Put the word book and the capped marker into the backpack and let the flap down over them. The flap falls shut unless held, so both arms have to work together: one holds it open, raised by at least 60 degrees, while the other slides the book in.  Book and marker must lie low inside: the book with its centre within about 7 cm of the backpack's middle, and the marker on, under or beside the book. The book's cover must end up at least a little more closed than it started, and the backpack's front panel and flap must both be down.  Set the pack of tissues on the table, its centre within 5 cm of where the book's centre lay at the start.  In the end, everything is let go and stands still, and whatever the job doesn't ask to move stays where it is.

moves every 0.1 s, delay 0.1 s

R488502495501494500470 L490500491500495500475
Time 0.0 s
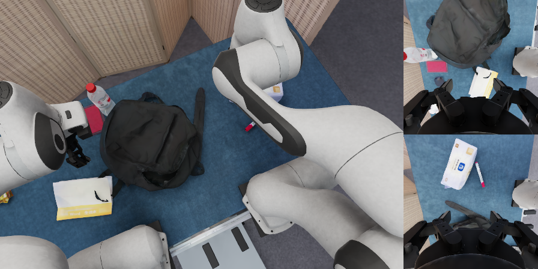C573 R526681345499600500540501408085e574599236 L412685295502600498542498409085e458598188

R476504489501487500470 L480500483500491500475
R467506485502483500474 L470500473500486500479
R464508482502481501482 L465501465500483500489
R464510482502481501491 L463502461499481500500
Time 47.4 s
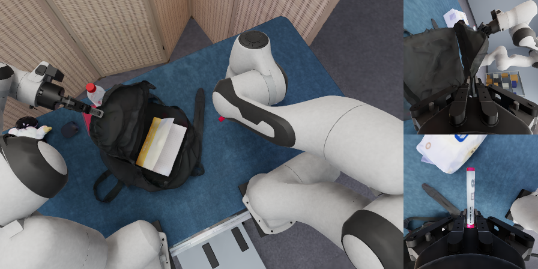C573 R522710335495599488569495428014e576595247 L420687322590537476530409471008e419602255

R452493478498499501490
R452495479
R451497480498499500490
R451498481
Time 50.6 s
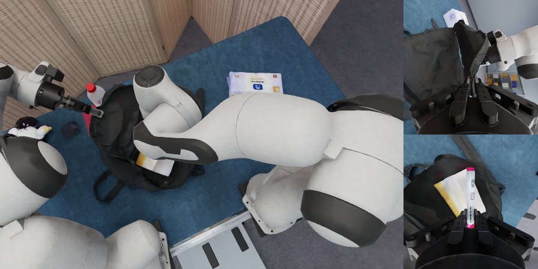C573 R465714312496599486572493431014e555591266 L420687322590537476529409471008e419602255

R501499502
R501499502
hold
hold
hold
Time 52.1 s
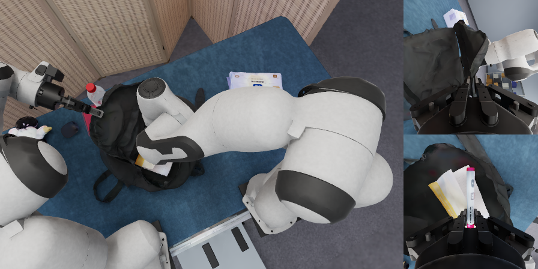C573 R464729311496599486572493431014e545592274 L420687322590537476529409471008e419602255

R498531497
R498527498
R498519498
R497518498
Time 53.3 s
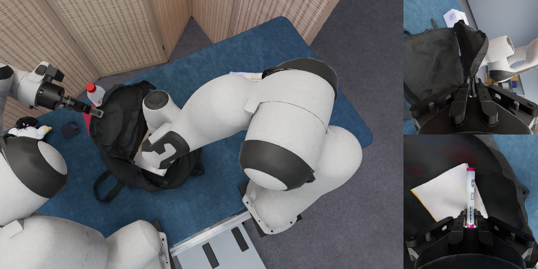C573 R463745310496599485571493430014e533597285 L420687322590537476529409471008e419602255

R497510499
R497508500501498500514
R498507500501498500514
R498506500501498500514
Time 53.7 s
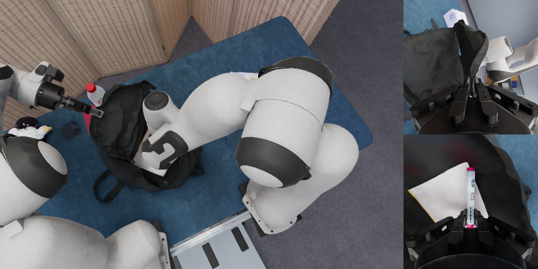C573 R463747310495599485571493430018e532597286 L420687322590537476529409471008e419602255

R498506500501498500506
R498504500
R498503500
R499502500
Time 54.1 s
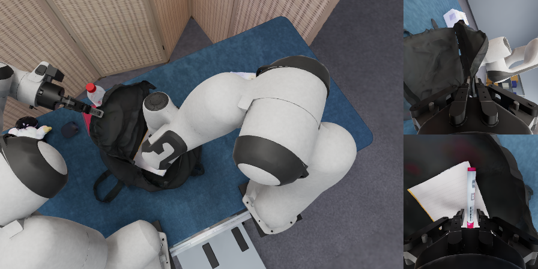C573 R463748310495599485572493431028e531598287 L420687322590537476529409471008e419602255

hold
hold
hold
hold
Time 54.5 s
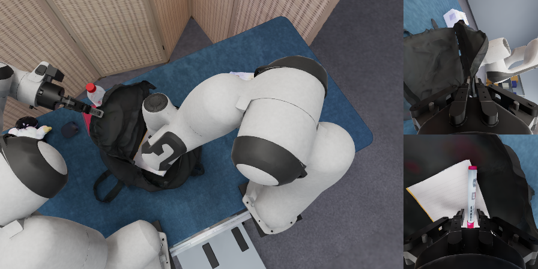C573 R462748310495599486573493432028e531598287 L420687322590537476529409471008e419602255

hold
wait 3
R501487499
R502473499
R504459498
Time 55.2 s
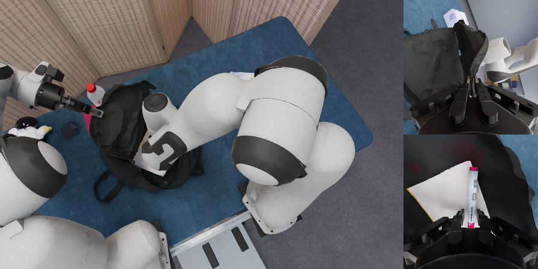C573 R462748311495599486573494432028e531598286 L420687322590537476529409471008e419602255

R507446497
R509439496
R510450495
R512451494
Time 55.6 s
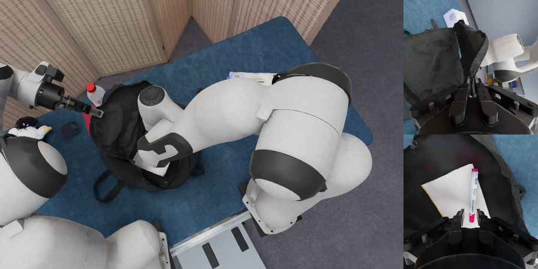C573 R461734312495599487574495433028e539594279 L420687322590537476529409471008e419602255

R514452493
R513448493
R509453494 L501502500
R510449497500503501500 L501503500
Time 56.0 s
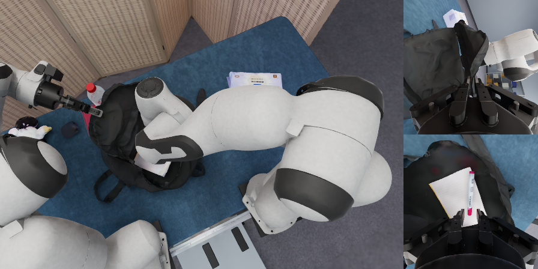C573 R463725311496599486574494433028e547592273 L420686322590536476529409471008e419602255

R514449498499504500500 L501503500
R518448500499505499500 L501503500
R516459499499504499500 L501502500
R522466508499507499500 L501502500
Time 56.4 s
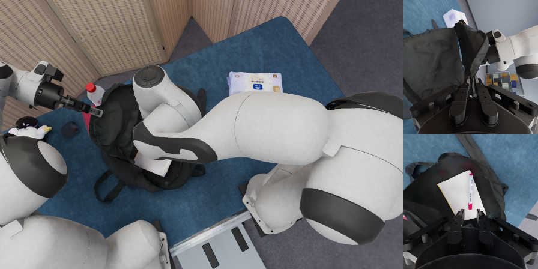C573 R464712313494599487572495431028e555591267 L420686322590536476529409471008e419602255

R528473517499509498500
R534476526498512498500
R529481521498510498500
R530484523499511498500 L502501500500500502493
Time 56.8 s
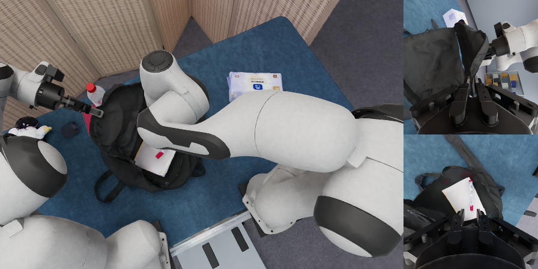C573 R469705319492599488566496425028e561591263 L420686322590536476529409472008e419602256

R531487524499511498500 L504500499500500503493
R534488528499513498500 L506500498501500505493
R529490521498511498500 L505499498501500505493
R531490522498511498500 L508497497502500508493
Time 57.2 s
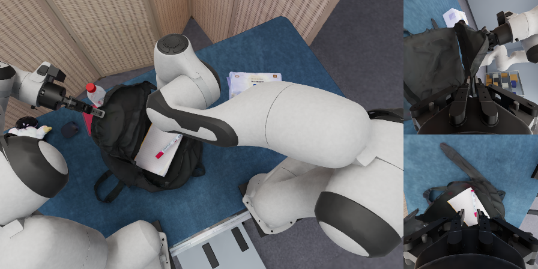C573 R476703329491599489558496418028e562591262 L421687322590536476529409472008e419602255

R532490522498512498500 L510496496502499510493
R535489526498514498500 L513496495503499512493
R530490519498511498500 L511495495502499511493
R532490518498511498500 L513496494502499512493
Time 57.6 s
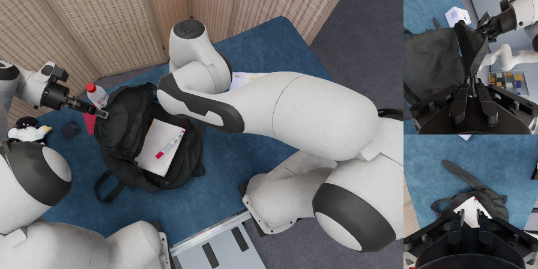C573 R484702338490599490547496412028e563591263 L424687321587542476534411470008e422600252

R534491518498512498500 L515496493503499514493
R538491521498514498500 L518498491503499515493
R532491515498511499500 L515497492503499513493
R534492514498511499500 L516498491503499515493
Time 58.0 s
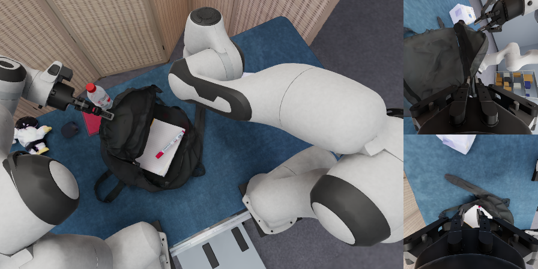C573 R492701347489599491537495407028e563591263 L428687320583551477543416468008e428596247

R536492514498512499500 L518499490503498516493
R541492516498514498500 L521500489504498518493
R534492511498511499500 L517499490503498515493
R535492511498511499500 L518500489503498515493
